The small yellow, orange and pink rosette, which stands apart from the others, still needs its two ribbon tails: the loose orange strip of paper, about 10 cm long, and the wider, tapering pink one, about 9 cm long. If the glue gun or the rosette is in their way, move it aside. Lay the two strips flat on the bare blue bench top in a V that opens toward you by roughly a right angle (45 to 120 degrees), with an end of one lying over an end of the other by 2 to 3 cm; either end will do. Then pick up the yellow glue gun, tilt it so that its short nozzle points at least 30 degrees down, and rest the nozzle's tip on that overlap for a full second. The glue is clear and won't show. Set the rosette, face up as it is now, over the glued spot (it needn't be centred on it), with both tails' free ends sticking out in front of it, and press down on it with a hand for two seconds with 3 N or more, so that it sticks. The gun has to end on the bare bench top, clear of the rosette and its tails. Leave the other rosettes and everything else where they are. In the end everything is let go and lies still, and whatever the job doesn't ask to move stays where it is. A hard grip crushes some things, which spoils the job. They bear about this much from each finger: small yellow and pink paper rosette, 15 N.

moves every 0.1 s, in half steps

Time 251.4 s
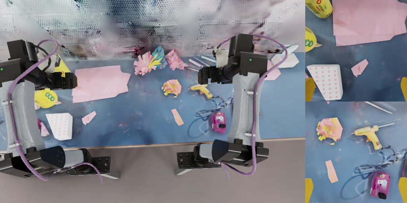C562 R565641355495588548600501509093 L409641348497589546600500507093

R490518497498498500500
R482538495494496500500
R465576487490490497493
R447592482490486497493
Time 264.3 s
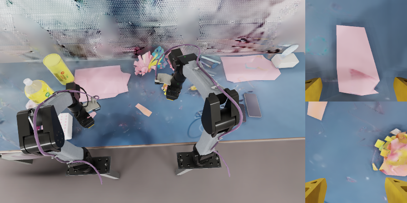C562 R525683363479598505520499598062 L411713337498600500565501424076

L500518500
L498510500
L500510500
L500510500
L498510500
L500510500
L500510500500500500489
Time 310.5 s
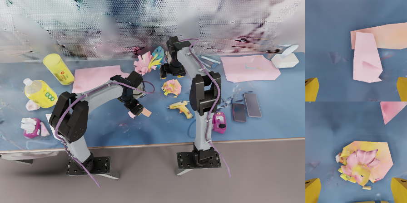C562 R528690392492599515599506516075 L474702351505599510573503431084

R519530493491506489500
R518526495493504489500
R514516499497502492500
R510506499
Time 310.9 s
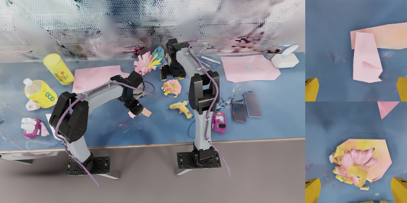C562 R529693391496599511599502513075 L474702351505599510573503431084

R506502500
hold
hold
hold
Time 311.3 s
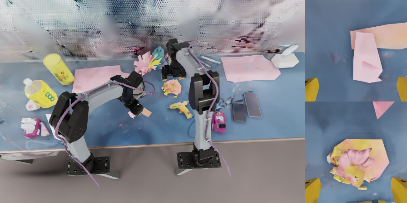C562 R530693391497599511599501513075 L474702351505599510573503431084

hold
L497522492494500504500
L495546486487498507500
L491558483483498511500
L491558483483498511500
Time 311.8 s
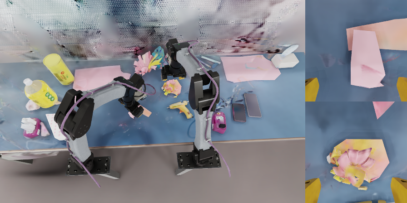C562 R530693391497599511599501513075 L474709350501600503573502431084

L491544485489498507500
L493532489492498505500
L495518492
L496514494
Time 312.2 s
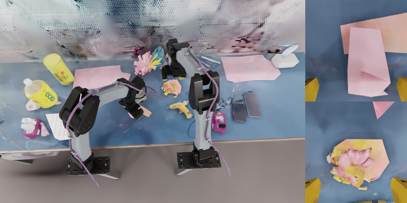C562 R530693391497599511599501513075 L473713349498600499573501431084

L496508496
L496506496
L496506496
L498506496
L498506496500500500492
L498506496500500500492
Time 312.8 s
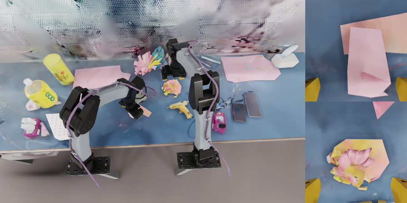C562 R530693391497599511599501513075 L473713349498600499573501432079

L496506496
L496506496
L498504496
L498504496
L498504496500500500491
L498504496500500500491
